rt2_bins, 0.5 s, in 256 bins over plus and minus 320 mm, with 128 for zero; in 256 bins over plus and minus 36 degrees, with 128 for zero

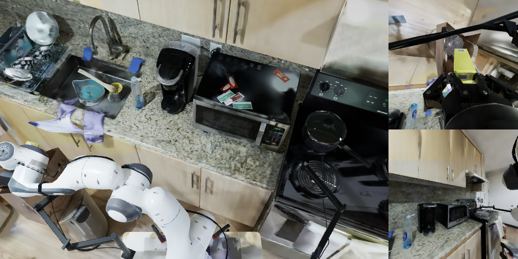R 321 742 255, 26 27 -93, 11 95 30, 46. Camera -326 -6 1617, 53 0 -85, -1 -100 0

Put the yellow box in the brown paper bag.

0 120 138 107 122 129 103 233
